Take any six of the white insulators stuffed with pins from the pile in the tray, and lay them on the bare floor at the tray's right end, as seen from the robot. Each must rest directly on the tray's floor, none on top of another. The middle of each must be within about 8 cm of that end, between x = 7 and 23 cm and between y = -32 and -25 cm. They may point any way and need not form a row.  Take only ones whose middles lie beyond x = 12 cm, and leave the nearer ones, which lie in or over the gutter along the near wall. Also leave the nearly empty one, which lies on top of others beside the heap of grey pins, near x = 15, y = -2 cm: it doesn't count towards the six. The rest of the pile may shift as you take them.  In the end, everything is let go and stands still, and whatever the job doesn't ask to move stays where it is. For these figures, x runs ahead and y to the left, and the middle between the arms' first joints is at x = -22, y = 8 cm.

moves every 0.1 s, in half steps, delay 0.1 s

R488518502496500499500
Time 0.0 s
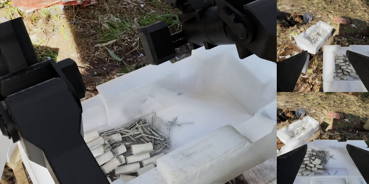C547 R515621406459561567585500552086 L451623368460564566586500552086

R457570503486498500500
R421638497474496498500
R400694477465494492500
R401724447462494488500
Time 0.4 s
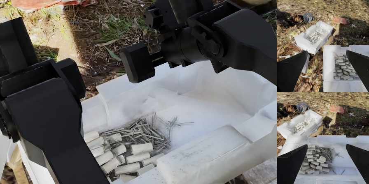C547 R504639406458570558584505554086 L451623368460564566586500552086

R421730416464496484500
R453708403470498483500
R482660410478498484500
R498598441487500490500
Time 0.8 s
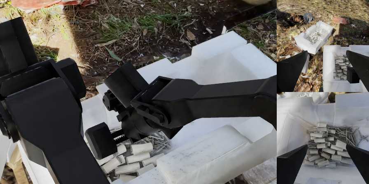C547 R491679391464584541583509554086 L451623368460564566586500552086

R500538476497500495500
R501508496
hold
hold
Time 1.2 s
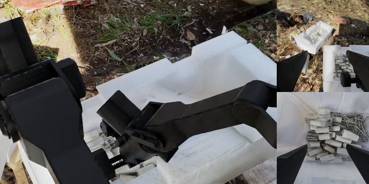C547 R491691384468588536584508554086 L451623368460564566586500552086

hold
R497510506500500500471
R492520511500500500471
R490524513498500500483
R488524512498500500505
R488524512
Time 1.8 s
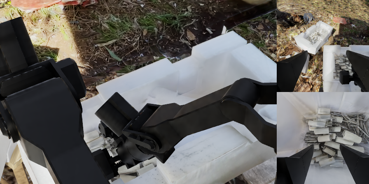C547 R490695386469588536584508554057 L451623368460564566586500552086

R490520511
R490520511
R492522511
R492516509
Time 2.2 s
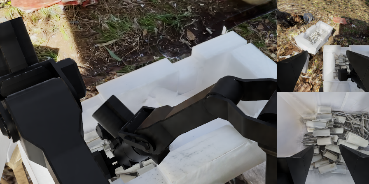C547 R488699388469588536584508554055 L451623368460564566586500552086

R490518509
R488522510
R493518507
R495512505
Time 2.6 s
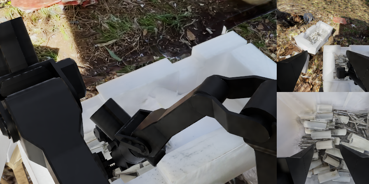C547 R487703390469588536584508554055 L451623368460564566586500552086

R495512505
R495512505
R496506501
R498502502500500500476
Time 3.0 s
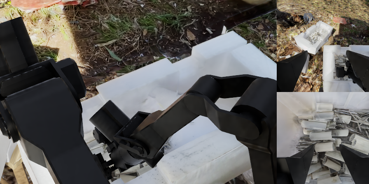C547 R486706391469588536584508554055 L451623368460564566586500552086

R498500502502500500476
R498500500500500500487
R500500498500500500490
R500500500500500500490
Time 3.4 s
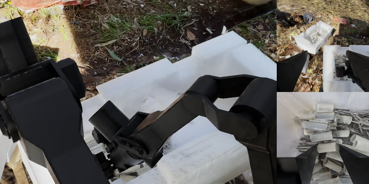C547 R485706391469588536584508554041 L451623368460564566586500552086

R500502498500500500490
R503490496
R506478491
R510474489
R507482493
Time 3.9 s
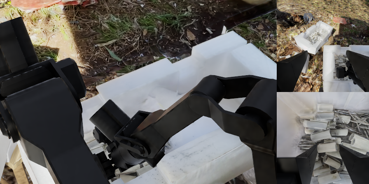C547 R486704390469588536584508554041 L451623368460564566586500552086

R506480499
R508474503
R509470508
R507472505
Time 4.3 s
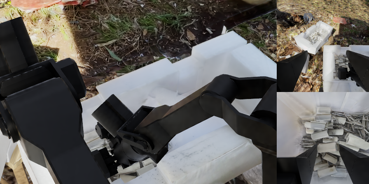C547 R488699390469588536584508553041 L451623368460564566586500552086

R506484503
R502492502
hold
hold
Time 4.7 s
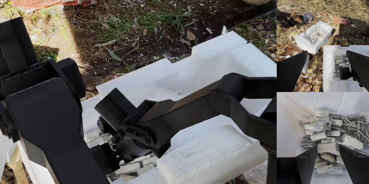C547 R489697390469588536584508553041 L451623368460564566586500552086

R502498511
R515502543506504499490
R534506587513508496490
R559510621517512493490
R586510644520516489490
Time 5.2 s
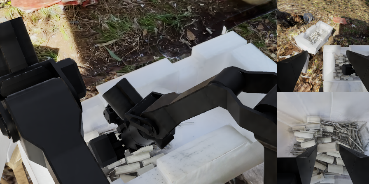C547 R493698401471586542586504551041 L451623368460564566586500552086

R614514655521518485490
R639516655521520483490
R653516641521520481490
R659516617517518481490
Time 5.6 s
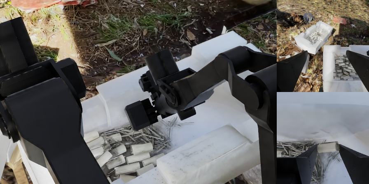C547 R513700428484582554591491541041 L451623368460564566586500552086

R649514591513516480490
R619512564509512483490
R573508534506508491490
R530502513
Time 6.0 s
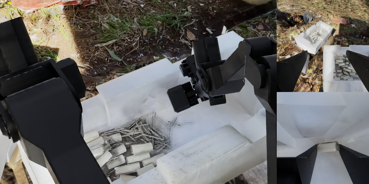C547 R543704447500578563592476529041 L451623368460564566586500552086

R508500503
hold
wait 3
R500508500
R500518500
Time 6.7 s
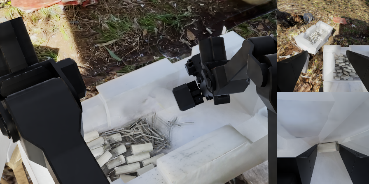C547 R546704449502577564593474527041 L451623368460564566586500552086

R498514500
R498510500
R500512498
R500508500500500498514
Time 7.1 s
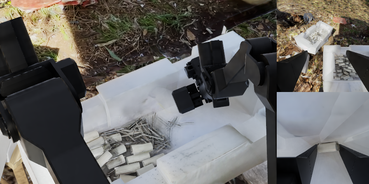C547 R546707449502577564593474528041 L451623368460564566586500552086

R500502500500500500510
R500500500500500500507
hold
hold
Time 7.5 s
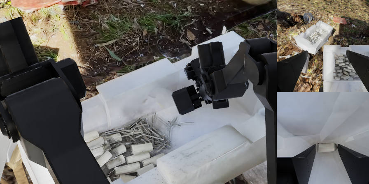C547 R546708449503577564593474527050 L451623368460564566586500552086

hold
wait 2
R499488496
R499478492
R499478492
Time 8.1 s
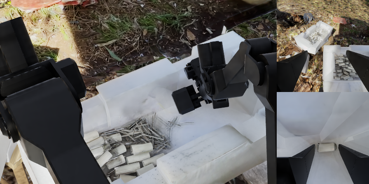C547 R546707449502577564593474528052 L451623368460564566586500552086

R500476490500500500506
R500474488500500500506
R501482492
R501494496
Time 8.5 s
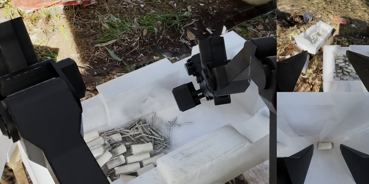C547 R546702447502577564592474528058 L451623368460564566586500552086

hold
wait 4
R481498493500496502500
R430498472498488510500
R366496439494478521500
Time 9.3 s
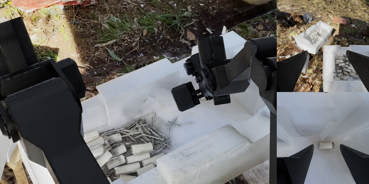C547 R543701445500577564592475529058 L451623368460564566586500552086

R318496399489468529500
R302494362485462532500
R311496333479462531500
R337498319475462528500
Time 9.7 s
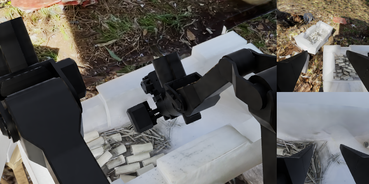C547 R508700424472579555586495550058 L451623368460564566586500552086

R374496327476466522500
R416498356479474515500
R452498409486484510500
R483500465493494503500
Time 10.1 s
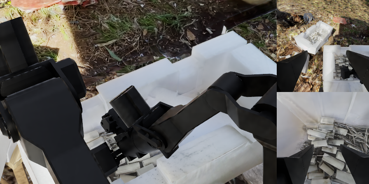C547 R485699393452580535573516566058 L451623368460564566586500552086

R497500493
hold
hold
hold
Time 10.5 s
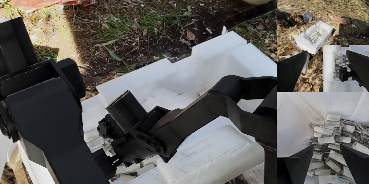C547 R484699390451581532573518567058 L451623368460564566586500552086

R495508505
R489520508
R491516507
R491516507
R490518509
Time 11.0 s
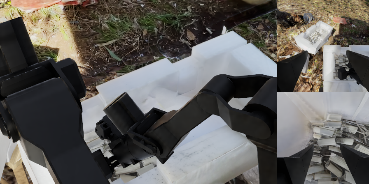C547 R482701391451581532572518567058 L451623368460564566586500552086

R491516507
R491514505
R491514505
R495512503
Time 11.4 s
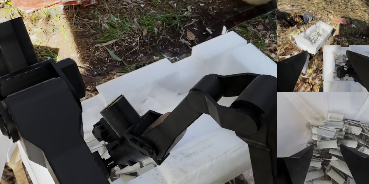C547 R480705392451581532572517567058 L451623368460564566586500552086

R495506503
R500504502500500500477
R500502500500500500477
R500502500500500500491
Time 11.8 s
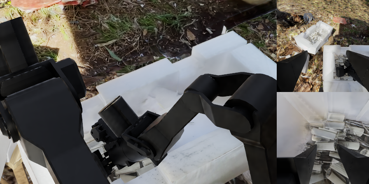C547 R480706393451581533573517567036 L451623368460564566586500552086

R500502498500500500506
hold
hold
hold
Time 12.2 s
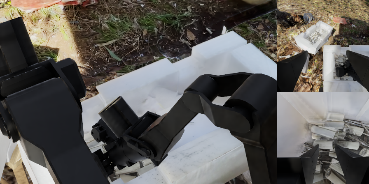C547 R480706393451580533573517567034 L451623368460564566586500552086

hold
R505490497
R511482492
R514476490
R511486494
R508482501
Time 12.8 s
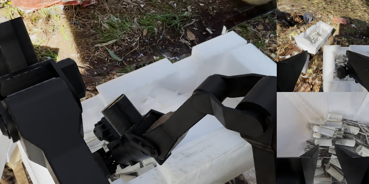C547 R481703392451580533573517567034 L451623368460564566586500552086

R510478504
R511472508
R507484505
R502494502
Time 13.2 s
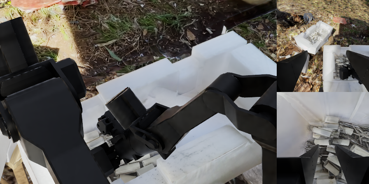C547 R483699392451581533573517566034 L451623368460564566586500552086

hold
hold
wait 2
R506504501494498487523
R508504501487496478523
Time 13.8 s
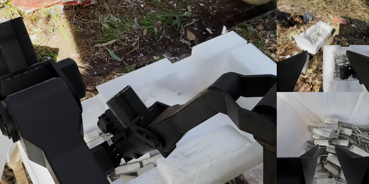C547 R484698392451580533573517566034 L451623368460564566586500552086

R506504503489498482511
R506506503489498482500
R508506503488496476500
R508502503491498482500
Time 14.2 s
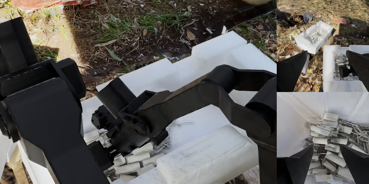C547 R484699393462589524573513567057 L451623368460564566586500552086

R508506501491498482500
R508508503488496476500
R505502505491498482500
R508504501489498480500
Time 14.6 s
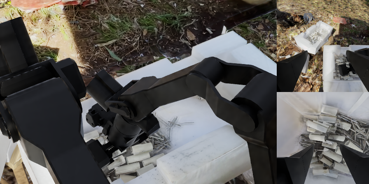C547 R486699393475595517573507568057 L451623368460564566586500552086

R508506503488496476500
R506504503491498482500
R508506501489498482500
R508504503487498478500
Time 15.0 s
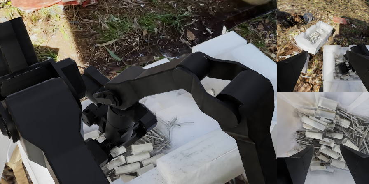C547 R487700394487599510572503569057 L451623368460564566586500552086

R506502503491498482500
R504502501495498491500
hold
hold
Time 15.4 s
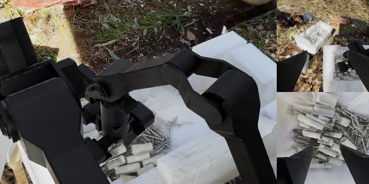C547 R488701394497600504572499570057 L451623368460564566586500552086

hold
hold
R500512502
R498524502
R498520500500502500500
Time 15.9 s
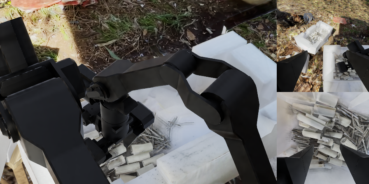C547 R488702394497600504572499570057 L451623368460564566586500552086

R498520500
R498526502
R500520502
R500516500
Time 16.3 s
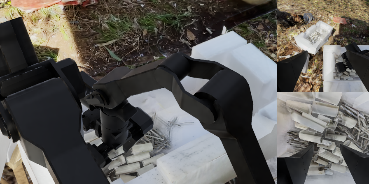C547 R488706394497600504572499570057 L451623368460564566586500552086

R500516500
R500514500
R500508500
R500504500500500500472
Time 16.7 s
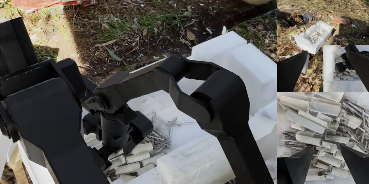C547 R488710394497600504572499570057 L451623368460564566586500552086

R500502498500500500472
R500500500500500500486
R502500500500500500490
R500500500500500500490
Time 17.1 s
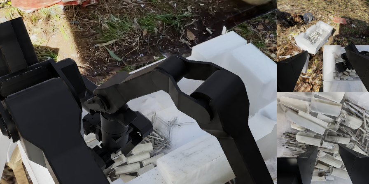C547 R487710395497600504572500570040 L451623368460564566586500552086

R502500498500500498490
R500488498
R500476500
R500470500
R500478500
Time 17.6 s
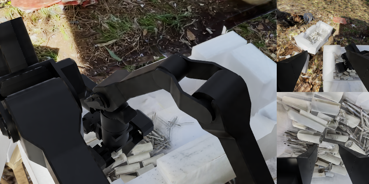C547 R488708394498600503572499570040 L451623368460564566586500552086

R502478500
R506474503
R505468505
R506470503
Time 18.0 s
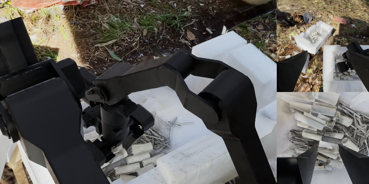C547 R488703394498600504572499569040 L451623368460564566586500552086

R506468503
R504472503
R502484502
R500494502
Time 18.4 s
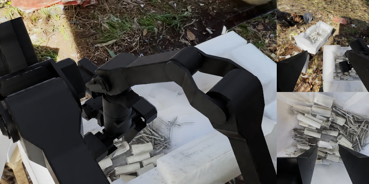C547 R490697395498600504572499569040 L451623368460564566586500552086

hold
hold
R506500511502500502490
R520506540508500503490
R544512578518502503490
